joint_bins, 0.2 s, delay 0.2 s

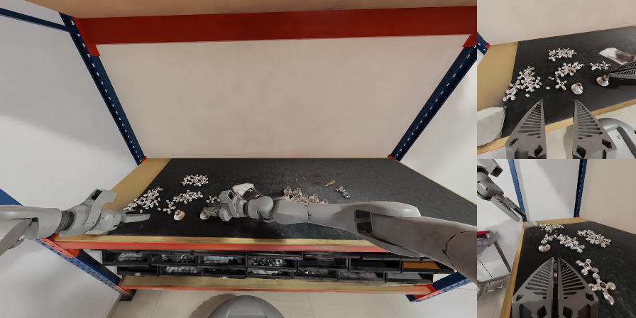R joints 0 -33 -92 -90 53 -2 5, 515 215 73, 31 86 -41, 94 -34 0, 8. L joints 86 42 -48 -123 -20 63 -49, 428 494 137, 62 -17 -76, -26 -97 0, 75. Base. Camera 59 26 665, 85 3 -53, 2 -100 -2

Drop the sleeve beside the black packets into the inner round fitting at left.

127 130 128 131 128 128 128 11 128 128 128 128 128 128 128 160 128 128 128
